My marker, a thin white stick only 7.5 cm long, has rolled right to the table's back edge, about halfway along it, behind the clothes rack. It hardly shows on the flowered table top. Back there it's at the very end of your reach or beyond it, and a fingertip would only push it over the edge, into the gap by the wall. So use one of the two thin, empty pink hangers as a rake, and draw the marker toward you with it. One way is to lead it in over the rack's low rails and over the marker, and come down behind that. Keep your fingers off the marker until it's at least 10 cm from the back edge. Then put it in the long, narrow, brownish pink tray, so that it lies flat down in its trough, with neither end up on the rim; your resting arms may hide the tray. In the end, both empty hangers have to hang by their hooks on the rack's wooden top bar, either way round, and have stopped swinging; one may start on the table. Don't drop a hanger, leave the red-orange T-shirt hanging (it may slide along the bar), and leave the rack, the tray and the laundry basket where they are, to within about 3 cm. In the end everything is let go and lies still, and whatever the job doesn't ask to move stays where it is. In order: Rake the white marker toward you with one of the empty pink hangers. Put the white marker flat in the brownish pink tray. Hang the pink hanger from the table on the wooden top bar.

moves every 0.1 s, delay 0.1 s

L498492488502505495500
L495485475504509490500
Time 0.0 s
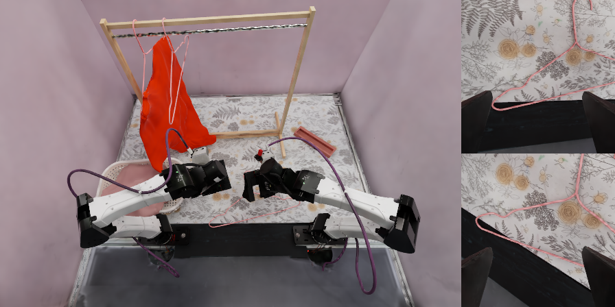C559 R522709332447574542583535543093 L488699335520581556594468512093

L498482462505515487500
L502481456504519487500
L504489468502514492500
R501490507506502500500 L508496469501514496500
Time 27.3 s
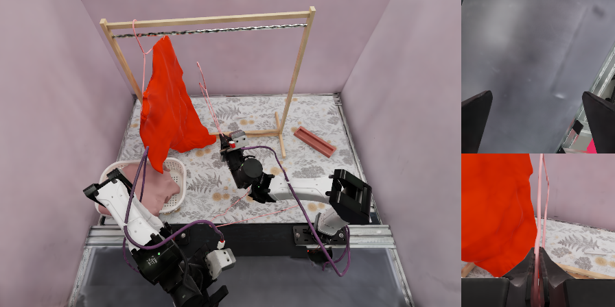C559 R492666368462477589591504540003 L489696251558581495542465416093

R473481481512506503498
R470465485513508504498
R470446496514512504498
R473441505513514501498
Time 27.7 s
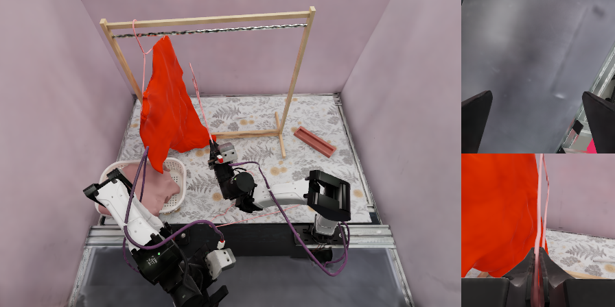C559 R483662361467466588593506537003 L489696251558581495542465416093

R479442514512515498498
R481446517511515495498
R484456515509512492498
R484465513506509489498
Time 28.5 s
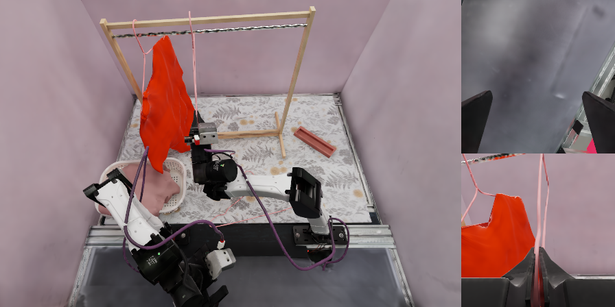C559 R476631366490452587597514520003 L489696251558581495542465416093

R479511545502500486498
R477511542503497488498
R476508530503496489498
R477513518503495490498
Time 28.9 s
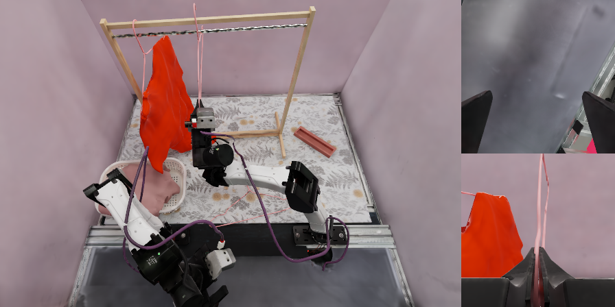C559 R477633378493453588599510514003 L489696251558581495542465416093

R478517509503495491498
R480519506504495491498
R481519506504495491498
R481522505503495490498
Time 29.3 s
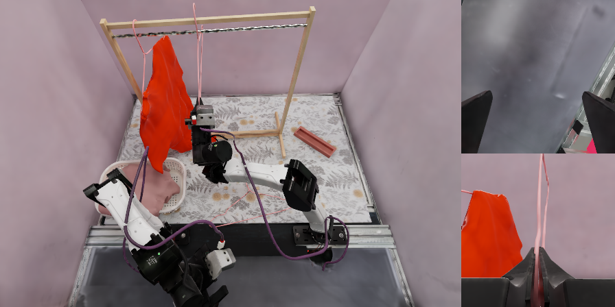C559 R477635380492453588598510514003 L489696251558581495542465416093

R481521505503496491498
R482520504503496491498
R483519504503496492498
R483521505503496491498
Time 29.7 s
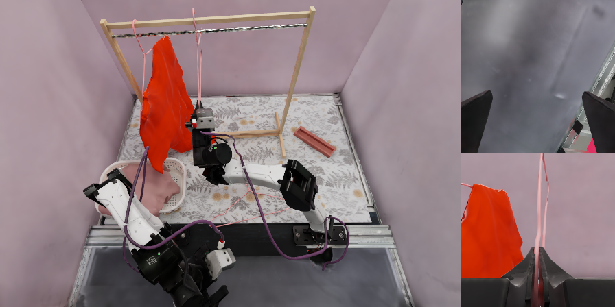C559 R476638380492453588598510515003 L489696251558581495542465416093

R483521505503496491498
R483519505503496491498
R483516505503496491498
R483513505503496491498
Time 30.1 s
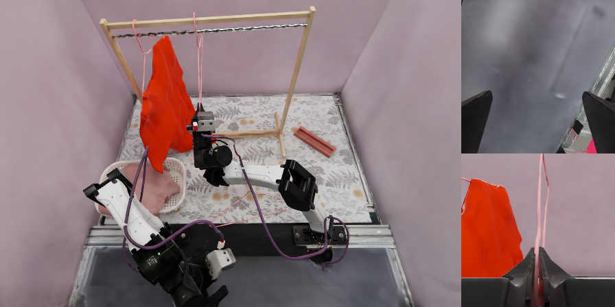C559 R476641380492453588598510515003 L489696251558581495542465416093

R483511505503496491498
R483511505503496491498
R483511504503496491498
R487508503502497493498
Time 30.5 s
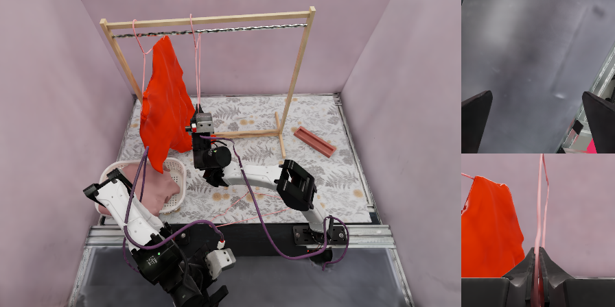C559 R474642381489452587598507517003 L489696251558581495542465416093

R493504502501499495498
R498502502500500497498
R501501502
R502501502
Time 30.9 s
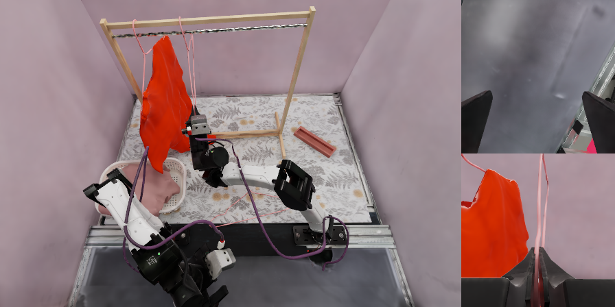C559 R471643381484451586598502520003 L489696251558581495542465416093

R502501501
R502501501
R502501501
R502501501
R502501501
R502501501
R502500501
R502500500
R502500501499501500540
R502500501499501500540
R502500500499501500532
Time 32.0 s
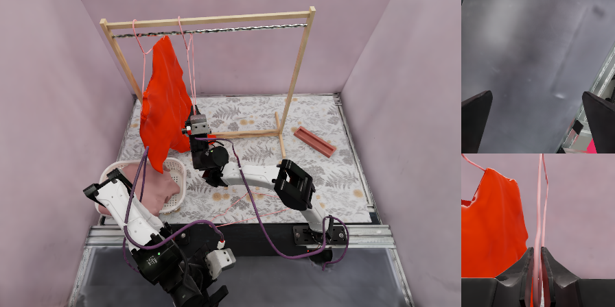C559 R471644381484452586598501519024 L489696251558581495542465416093

R502498499
R501497499
R501497498
R501496498
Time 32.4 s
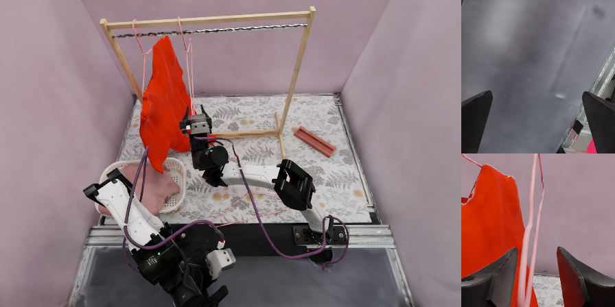C559 R472645382484453587598501518042 L489696251558581495542465416093

R502503487499499501500
R504509477496500500500
R507516465493500500500
R511512456492500502500
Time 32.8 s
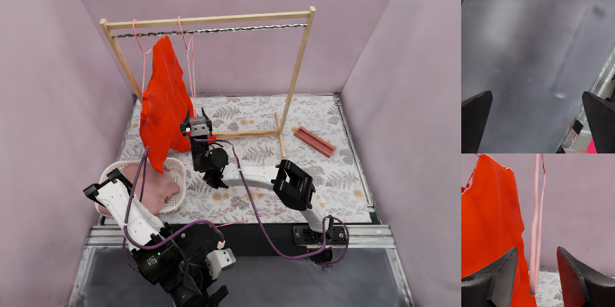C559 R471650380483456588598498517042 L489696251558581495542465416093

R514498461494499505500
R527496473493500506500
R537502485492501505500
R538508490491501504500
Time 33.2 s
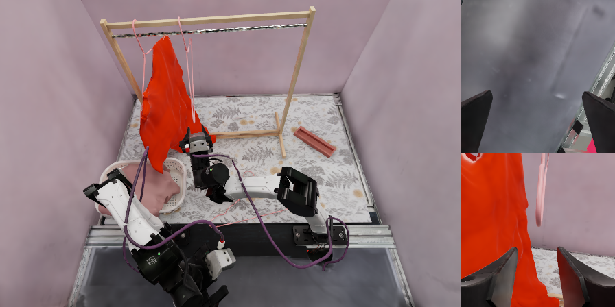C559 R472656369480463591598496519042 L489696251558581495542465416093

R537512496490500504500
R535516502489499504500
R536521506488498502500
R534524515487498502540
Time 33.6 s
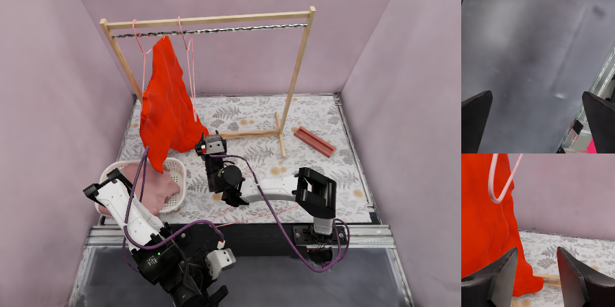C559 R485662368481473594598496518042 L489696251558581495542465416093

R530526521486498502540
R524530523486497501540
R512524515489496501514
R505526517489495500509
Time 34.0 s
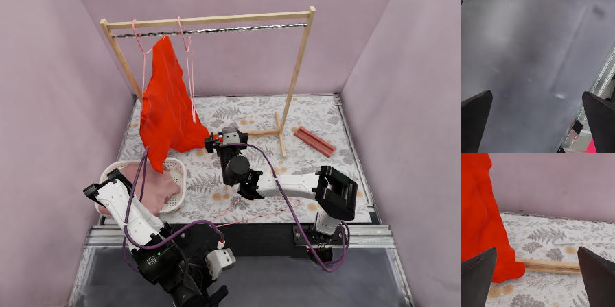C559 R496669375484485598599497516088 L489696251558581495542465416093

R501525521489495501500
R503527528487495501500
R503519524490496502500
R500518524489496503500
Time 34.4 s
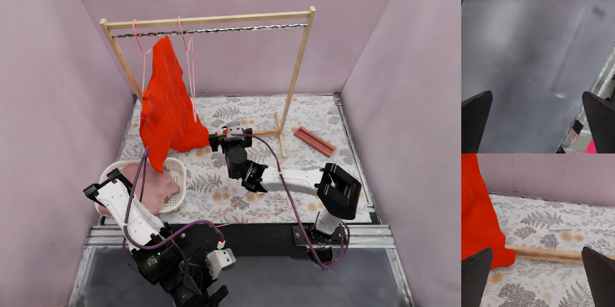C559 R500679382483497599599495517092 L489696251558581495542465416093

R496517525489495503500
R496520531488495503500
R497519527490496502500
R497524527489496502500
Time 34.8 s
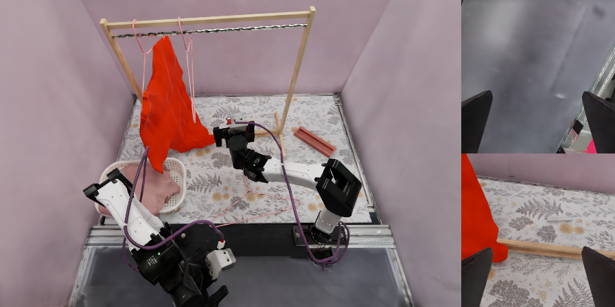C559 R503685391482508598598496519092 L489696251558581495542465416093

R495523526489496502500
R495523532488496503500
R496516527491497503500
R497518527490498502500
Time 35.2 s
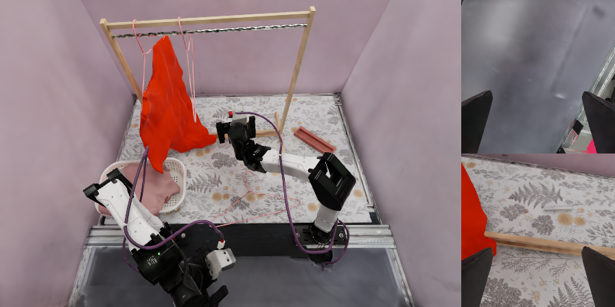C559 R505694399481520596598495520092 L489696251558581495542465416093

R496519527490497502500
R496521533489497503500
R497517527491498503500
R500519528490498502500
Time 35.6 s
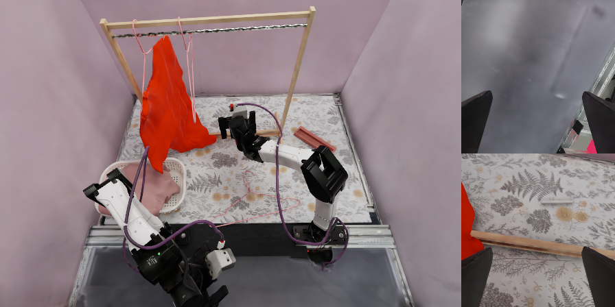C559 R506702408481531593598496521092 L489696251558581495542465416093

R497518527490498502500
R497520533489497502500
R498517527491498502500
R501520527490499502500
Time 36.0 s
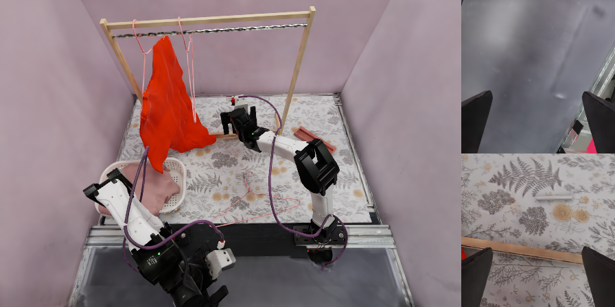C559 R508709417481541589597496522092 L489696251558581495542465416093

R500520528489498502500
R497520534489498502500
R499517527491499502500
R501519523491499501500
